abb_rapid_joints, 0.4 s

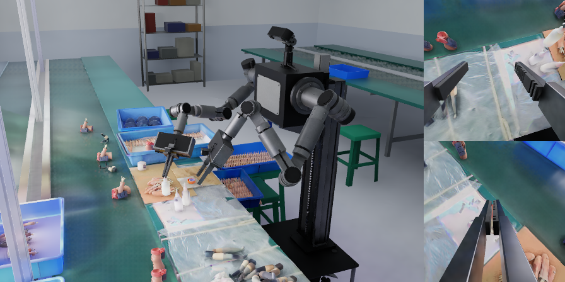R joints 157 -118 -84 -36 4 66 -34, 595 96 160, 45 52 -72, 78 -63 3, 3. L joints -128 -74 123 -123 -26 112 -32, 517 313 229, 52 -15 -84, -25 -97 1, 62. Camera 943 1614 869, -32 -88 -34, -94 34 0
T_ROB_R: MoveAbsJ [156.6,-118.2,-83.6,-35.8,4.5,65.7,-34.2], vmax, fine, tool0;
T_ROB_R: g_MoveTo 3.2;
T_ROB_L: MoveAbsJ [-128.0,-73.7,123.1,-122.5,-26.0,111.5,-32.4], vmax, fine, tool0;
T_ROB_L: g_MoveTo 61.9;

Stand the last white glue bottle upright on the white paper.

T_ROB_R: MoveAbsJ [156.0,-117.9,-83.5,-35.2,4.8,64.5,-34.8], vmax, fine, tool0;
T_ROB_R: g_MoveTo 0.0;
T_ROB_L: g_MoveTo 61.1;
